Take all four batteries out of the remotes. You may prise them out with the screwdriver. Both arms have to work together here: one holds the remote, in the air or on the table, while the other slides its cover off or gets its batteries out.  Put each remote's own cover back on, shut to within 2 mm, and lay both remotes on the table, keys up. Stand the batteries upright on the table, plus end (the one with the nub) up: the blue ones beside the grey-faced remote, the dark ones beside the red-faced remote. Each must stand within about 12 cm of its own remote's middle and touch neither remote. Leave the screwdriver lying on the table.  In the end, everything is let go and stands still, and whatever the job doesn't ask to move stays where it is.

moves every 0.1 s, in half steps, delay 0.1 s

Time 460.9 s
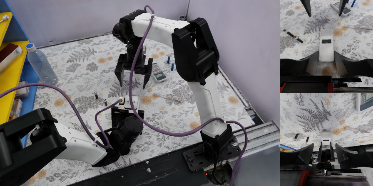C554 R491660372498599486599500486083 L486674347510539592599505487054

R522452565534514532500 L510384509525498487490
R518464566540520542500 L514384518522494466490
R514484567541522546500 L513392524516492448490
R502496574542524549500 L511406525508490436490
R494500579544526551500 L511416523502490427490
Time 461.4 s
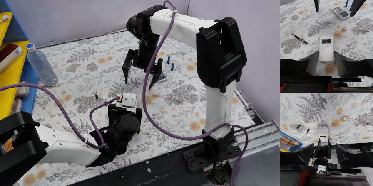C554 R495651367476597489595521477083 L484667346512538592599500487054

R490496580545528553500 L512418527501490422490
R490490580547530554500 L519416525500492418490
R489484584549530554500 L523414526501492416490
R489480584549532554500 L523412526501494416490
R489478584547532554500 L523410526503494416490
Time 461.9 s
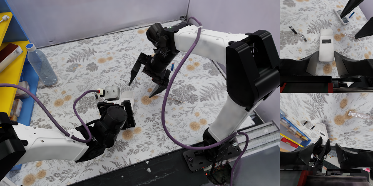C554 R497652362450587500582547466083 L481666348518544588595469496054

R492474582547532554500 L523408526503494416490
R492470582548532552500 L527404527503494416490
R493466583548532552500 L528398529505494415490
R493462583546532550500 L528392531507492413490
R495458583547534548500 L525390532509492414490
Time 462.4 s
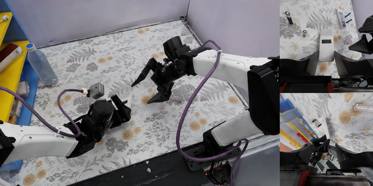C554 R497653358428568514558570459083 L479667349528549583578439510054

R498456582547534546500 L527384535511492414490
R498452580547534544500 L528378537512492412490
R500448580546532543500 L526374537514494413490
R503444579546532541500 L525374536514494413490
R505444577546534541500 L523374536515494415490
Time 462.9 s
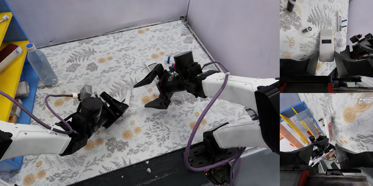C554 R497653356418552523539581457083 L478665350536548580555420523054

R508442574546534539500 L523374536515494415490
R507440577544530531500 L523376536515494417490
R506438581542528522500 L519382535513494417490
R506438581542524516500 L515388532512494419490
R507448577539524511500 L513390532512494421490
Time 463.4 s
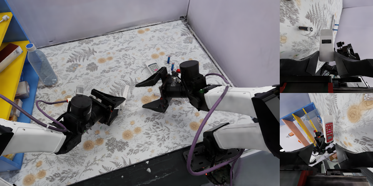C554 R496651356414540530526587458083 L477661353545541580523409534054

R510456574535522508500 L512388529514494421490
R510460572536522506500 L511382531514494419490
R510464566534520506500 L510386527519496435490
R504466554530516505500 L511388523526498450490
R500466543528512504500 L512392519531498464490
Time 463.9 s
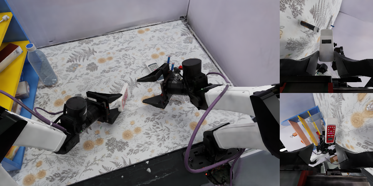C554 R498649362415537538521590461083 L477659355551534579493410543054

R499466533523508505500 L512398517531498472490
R497470524521504505500 L511406517530498476490
R496474516516502504500 L509410516530500478490
R496480509512500503500 L509412516529500480490
R497486503508498502500 L509420514528500484490
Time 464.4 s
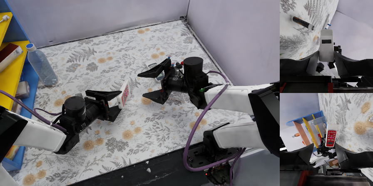C554 R498647365416532544519593468083 L478655356552528580487409540054

R496488501 L508430512524500487490
R496494499 L506440510521500490490
R498498498 L504450509518500492490
R499500496 L505458507514500493490
R499502496 L503472507509500496490
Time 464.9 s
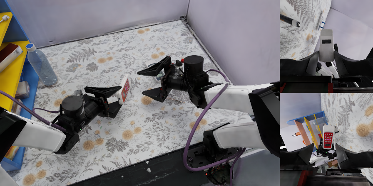C554 R498645366416531545519594470083 L478648357554518582482407532054

R499502496 L503486505
R499502496 L502496502
R501502496 L500504500
L500508500
R501502496 L500508498
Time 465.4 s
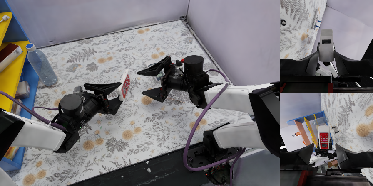C554 R498645366416531545519594470083 L479646358554516583481406530054

L500508498
R499502496 L498508500
L500508500
L500508498
L500508498
L500508500
L498506500
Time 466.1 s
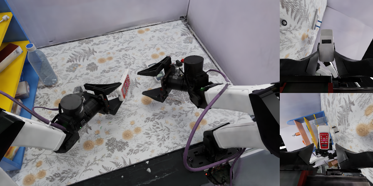C554 R498646366416531544519594470083 L479646358554517583482407531054

L498504500
hold
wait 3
R481504504
R459508507
R463508510
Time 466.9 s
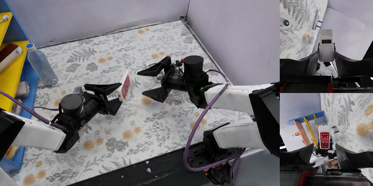C554 R494648364415533540521593469083 L479647358554517583482407531054

R460502522503506503500
R467490529507512504500
R464488533509512504500
R471488528507510504500
R479488530507512506500
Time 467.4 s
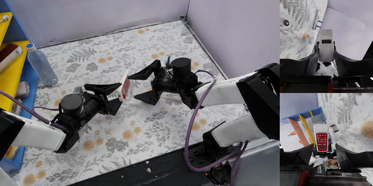C554 R488649364414533539522593470083 L479647358554517583482407531054

R481490529505512505500
R480492526505510503500
R478490526505510503500
R480490526505510503500
R480492524505510503500
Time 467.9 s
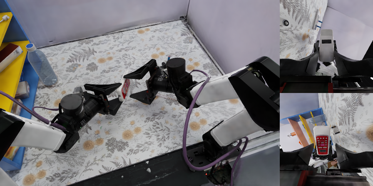C554 R485649365415533541521593470083 L479646358554517583482407531054

R484494523503510503500
R491492523503508505500
R495490521503508505500
R497490522503508505500
R496490518503508503500
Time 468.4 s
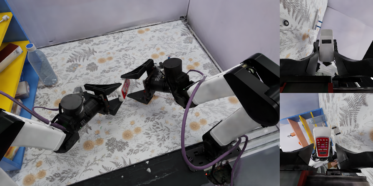C554 R483650366415532542521593470083 L479646358554517583482407531054

R496490518503508503500
R498492516503506503500
R499494512
R501498506
hold
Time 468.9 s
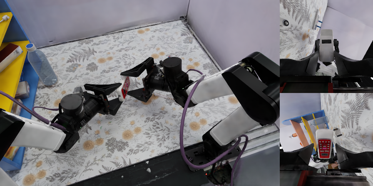C554 R483649368416530545519594471083 L479646358554517583482407531054

hold
hold
R500500498500500500460
R500500498500500500460
R500500498500500500467
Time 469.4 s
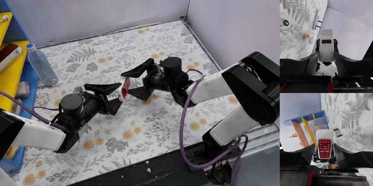C554 R483649368416531545519594471055 L479646358554517583482407531054

R500500500500500500486
R500500500500500500486
R500500500500500500486
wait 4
L500502500500500500530
L500502500500500500530
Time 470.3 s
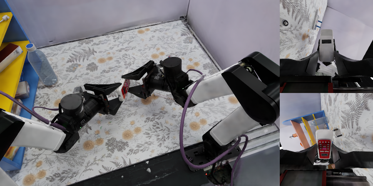C554 R483649368416531545519594471055 L479646358554517583482407531057

L500502500500500500526
hold
hold
hold
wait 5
L500504500
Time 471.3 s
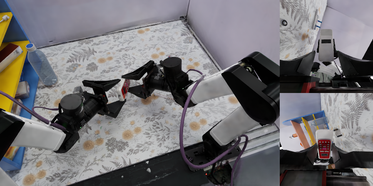C554 R483649368416531545519594471055 L478646358554517583482407531083

L500504500
L500504500
L500504500
L500504500
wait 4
L491504494
L482504488
L466502478
L455494473
L442480464
L434468456509502498500
L454470467509504498500
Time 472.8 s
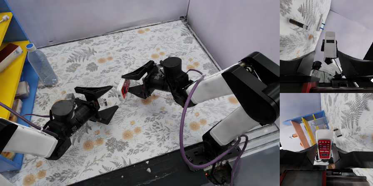C554 R483649368416531545519594471055 L468650352552521583482408534083

R493504503507490489490 L478472481509504498500
R488506508513480478490 L502480492506506499500
R483510512518472467490 L507490495504506499500
R483520511520466459490 L505490497
R490536506518464455490 L505490497
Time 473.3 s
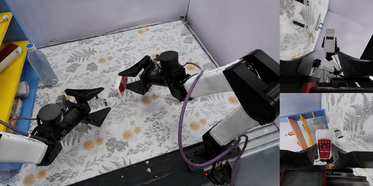C554 R478645372415535540531594484055 L465647350553518583482407532083

R495548503517464451490 L502492498
R500552502515464450490 L500494500
R500548502517462451490 L500494500
R500544500517462451490 L500496502
R499544496517460451490 L500496502
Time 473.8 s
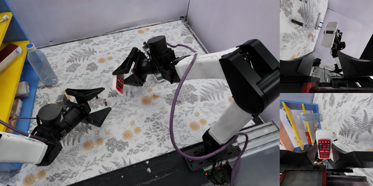C554 R475648376419549531552585502055 L466647349554517582482407531083

R498544491515460450490
R500546492515460450490
R502546492515462450490
R505546497518462449490
R507544497518464449490
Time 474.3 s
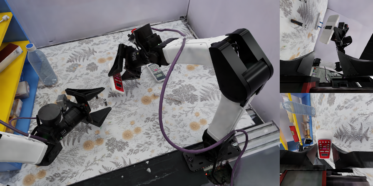C554 R471651378426564522568569525055 L466647349554517583482407531083

R506542499518464449490
R509540498518464449490
R513540499518464449490
R515540499518464447490
R515538499518464447490
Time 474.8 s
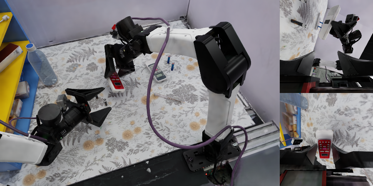C554 R467653381439577518574547548055 L466647349554517583482407531083

R516538500518464447490
R518538500518464447490
R523538499518464447490
R527536500519464445490
R527538500519466445490
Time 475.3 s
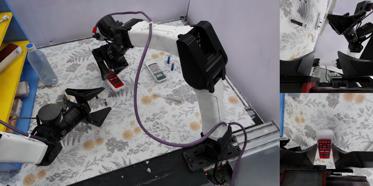C554 R463657384456588520569519570055 L466647349554517583482407531083

R527538500519466445490
R529556500512474458490
R531568501505484468490
R533574499499492477490
R531572501498496481490
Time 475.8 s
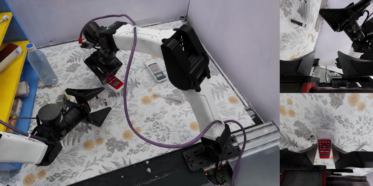C554 R462662384467592522562504579055 L466647349554517583482407531083

R529570500498498483490
R525564499497498485490
R525552498497498487490
R526546496496498489490
R528544494496498489490
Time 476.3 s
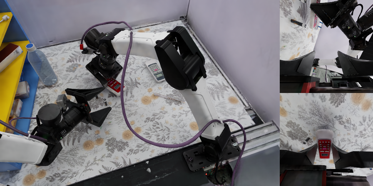C554 R462669385468592522561502579055 L466647349554517583482407531083

R528544492497500487490
R528546492497500487490
R528548492497500487490
R528548492495500487490
R531544491495500487490
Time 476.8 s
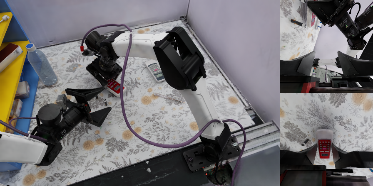C554 R462672385468592523561502579055 L466647349554517583482407531083

R529538490495500487490
R531532491495500487490
R531530491495500487490
R531530491495500487490
R531530491495500487490
R529528490494498488490
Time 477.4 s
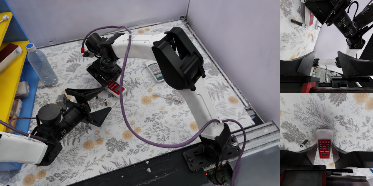C554 R462674385469592522561502579055 L466647349554517583482407531083

R524520493496498491490
R517510496497500493490
R510502500
R508500500
R508500500
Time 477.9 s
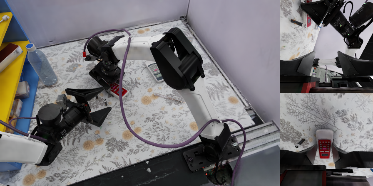C554 R464676384472594521561500580055 L466646349554517583482407531083

R508500500
R506500499
R506500499
R506500499
R504498501
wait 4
R502498500500500500518
R502498500500500500518
R500498500500500500516
R487496501
R482494500503496507500
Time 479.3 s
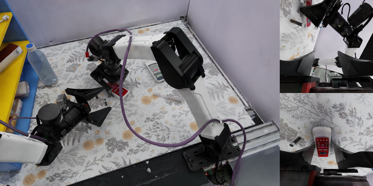C554 R468677384476595520562499579072 L466646349554517583482407531083

R482496500503498507500
R482496500503498507500
R482496500503498507500
R484496498503498507500
R488496497
R493498496
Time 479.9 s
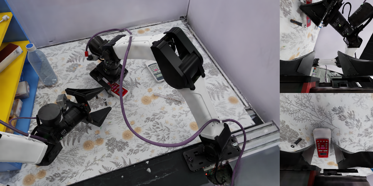C554 R466676386473594522562499579072 L466646349554517583482407531083

R499500496
R499500494
R501500494
R501498496
R501498496
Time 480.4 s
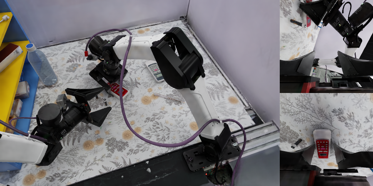C554 R466677385473594522562500579072 L466646349554517583482407531083

R501498496
R501498496
R501498496
R501498496
R501498496
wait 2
R502484500
R504470501
R504444501
R499420504
R502382502
R504358499505500505500
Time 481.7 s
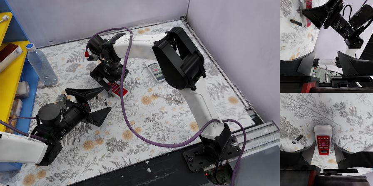C554 R467669383475595520561500579072 L466646349554517583482407531083

R524352485
R539356474
R536402477
R524444487
R508476500
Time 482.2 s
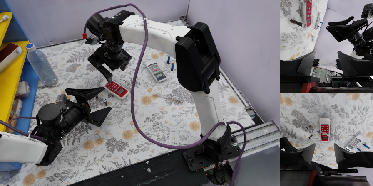C554 R472649380473594521561500579072 L466646349554517583482407531083

R499492504
R496492507
R493492511
R493492511
R494498509
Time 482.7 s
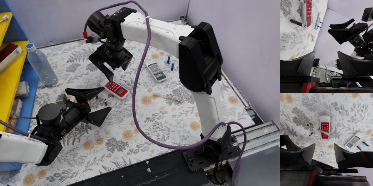C554 R472648379473594521561500579072 L466646349554517583482407531083

R497506503
R500510502
R500510502
R500510502
R500504500
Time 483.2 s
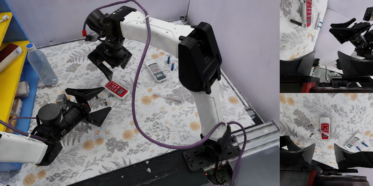C554 R472648380473594521561500579072 L466646350554517583482407531083

hold
hold
hold
hold
hold
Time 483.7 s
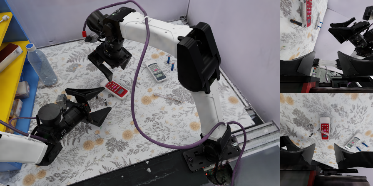C554 R472649380473594521561500579072 L466646350554517583482407531083

hold
hold
hold
hold
hold
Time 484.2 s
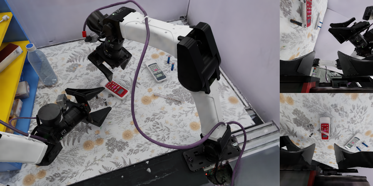C554 R472649380473594521561500579072 L466646350554517583482407531083

hold
hold
hold
hold
hold
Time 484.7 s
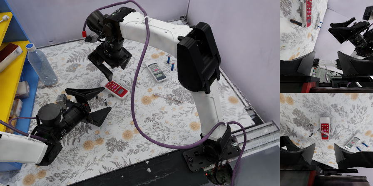C554 R472649380473594521561500579072 L466646350554517583482407531083

done
